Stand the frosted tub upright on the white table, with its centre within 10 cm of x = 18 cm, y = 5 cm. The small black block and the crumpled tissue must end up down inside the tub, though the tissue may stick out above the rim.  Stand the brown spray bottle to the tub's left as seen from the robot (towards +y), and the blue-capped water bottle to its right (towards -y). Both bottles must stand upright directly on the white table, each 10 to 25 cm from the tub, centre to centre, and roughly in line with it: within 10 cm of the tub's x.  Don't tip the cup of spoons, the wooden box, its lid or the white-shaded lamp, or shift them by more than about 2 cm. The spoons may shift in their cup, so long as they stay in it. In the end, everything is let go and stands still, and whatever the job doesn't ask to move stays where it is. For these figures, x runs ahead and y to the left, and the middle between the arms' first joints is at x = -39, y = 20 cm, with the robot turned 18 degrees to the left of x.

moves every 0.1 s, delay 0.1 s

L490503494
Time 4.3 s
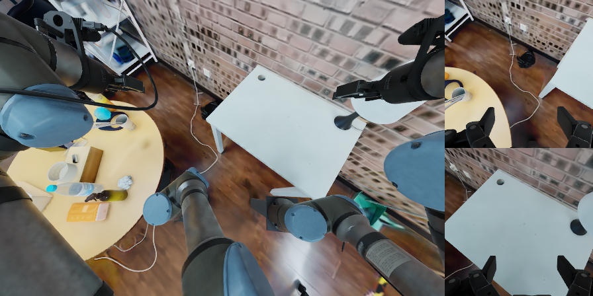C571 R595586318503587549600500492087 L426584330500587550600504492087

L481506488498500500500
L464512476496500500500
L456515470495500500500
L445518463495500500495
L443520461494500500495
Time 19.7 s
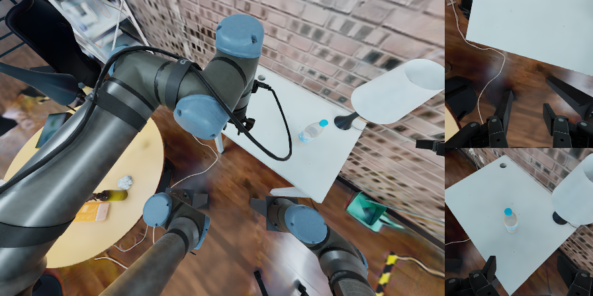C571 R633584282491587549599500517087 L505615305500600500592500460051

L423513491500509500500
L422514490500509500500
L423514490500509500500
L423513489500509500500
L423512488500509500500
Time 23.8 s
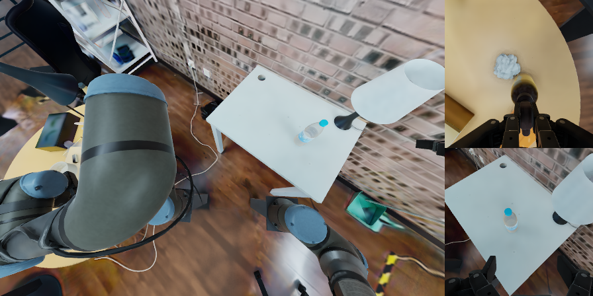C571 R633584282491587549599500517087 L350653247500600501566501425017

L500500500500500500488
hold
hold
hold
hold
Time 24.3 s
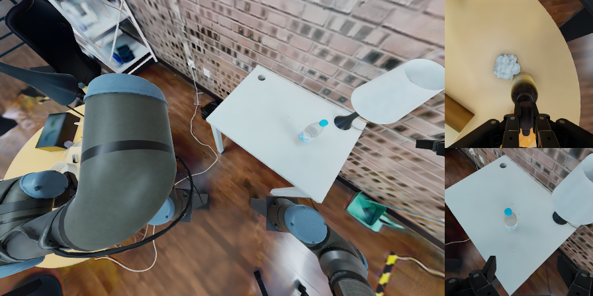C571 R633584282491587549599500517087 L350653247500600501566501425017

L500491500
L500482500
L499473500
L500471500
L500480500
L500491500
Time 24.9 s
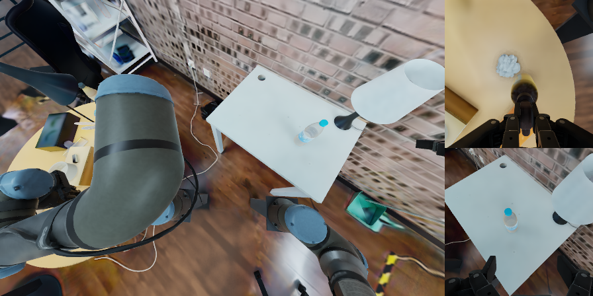C571 R633584282491587549599500517087 L350644247500600501566500425017

hold
hold
L509494504
L519488508
L536479519
L547477526
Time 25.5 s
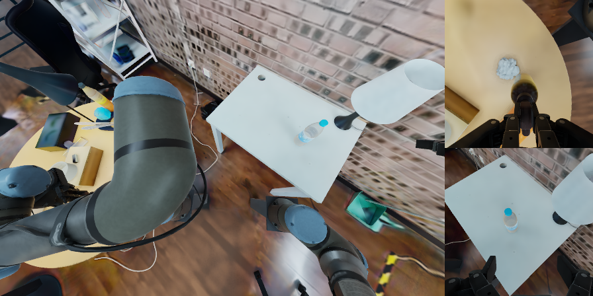C571 R633584282491587549599500517087 L355640249500600501566501425017

L557478536
L560481540
L562487544
L562490544
L563495544
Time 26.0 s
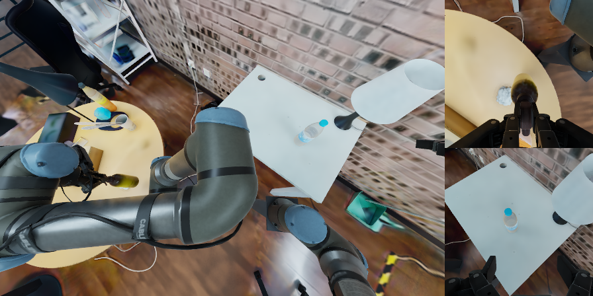C571 R633584282491587549599500517087 L380631266500600501566501425017

L564496543
L565497542
L565497541
L566495540
L566494539
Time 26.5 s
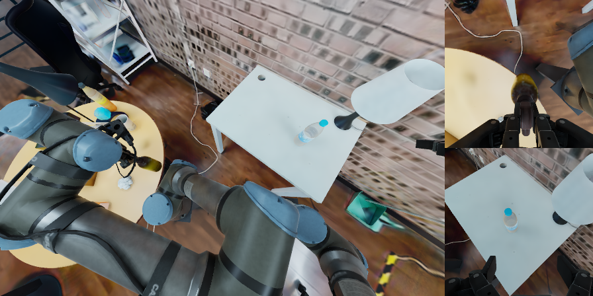C571 R633584282491587549599500517087 L410629286500600501566500425017

L565492539
L566491538
L566490537
L567489536
L567490536
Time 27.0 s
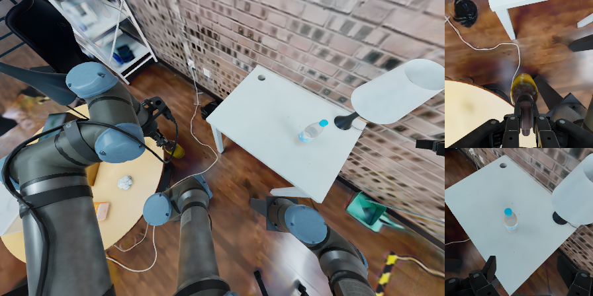C571 R633584282491587549599500517087 L440626303500600501566500425017

L568491536
L568493536
L568495536
L568498536
L568500536
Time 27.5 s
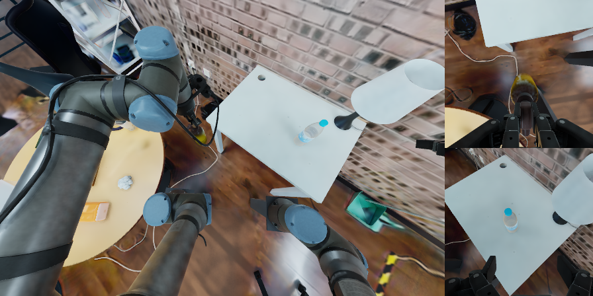C571 R633584282491587549599500517087 L471622320500600500566500425017

L568504536
L568507536
L568511536
L568513536
L567518536
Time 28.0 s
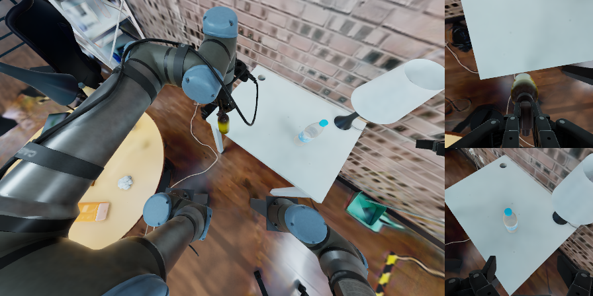C571 R633584282491587549599500517087 L502625337500600500566500425017

L566521535
L564525534
L562526532
L551526527
L541524522
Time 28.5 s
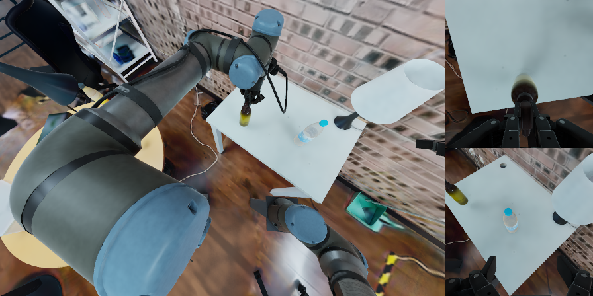C571 R633584282491587549599500517087 L531635352500600500566500425017

L524521513
L514519507
L504517501
L502517500
L500510499500500500522
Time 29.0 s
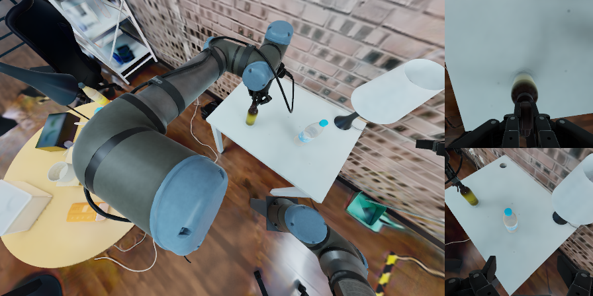C571 R633584282491587549599500517087 L540644357500600501566501425017

L501505500500500500522
L501501500500500500522
L501500500500500499513
hold
hold
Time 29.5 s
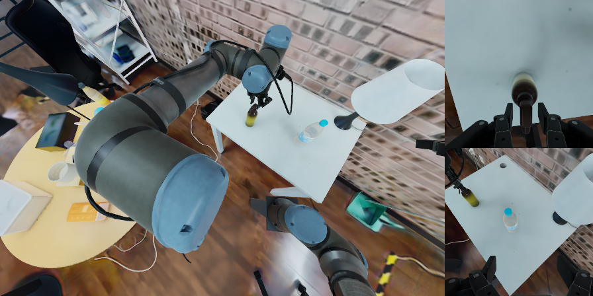C571 R633584282491587549599500517087 L540646357500600500566500425039

hold
hold
L500488500
L500477500
L492472498
L484476496
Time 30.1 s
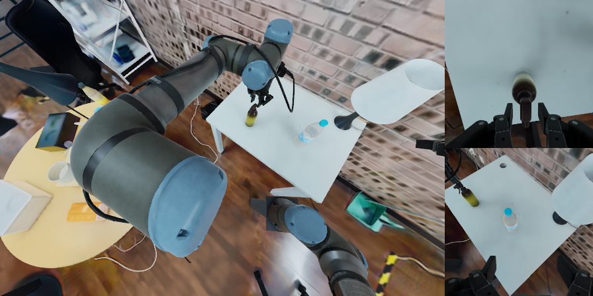C571 R633584282491587549599500517087 L540641357501600501566500425039

L466479491500502500500
L455480488499505501500
L439481484499508501500
L433481483500510500500
L427483481500512500500
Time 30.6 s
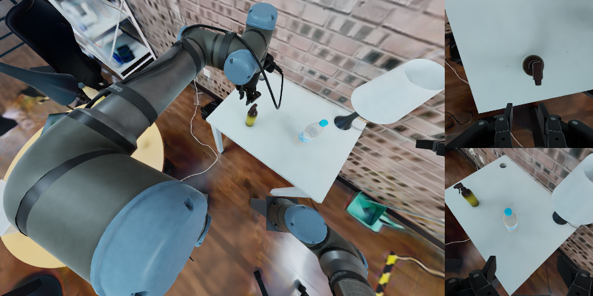C571 R633584282491587549599500517087 L522631352500600500560500420039

L428484482500513500500
L427488482500513500500
L426490481500513500500
L426493480500514500500
L427495480499515500500
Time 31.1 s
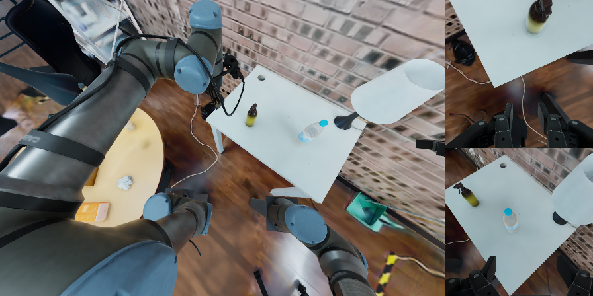C571 R633584282491587549599500517087 L488625344500600501543501410039

L427498481499516500500
L427499481499517500500
L426502480500517500500
L426503480500517500500
L427506480500517500500
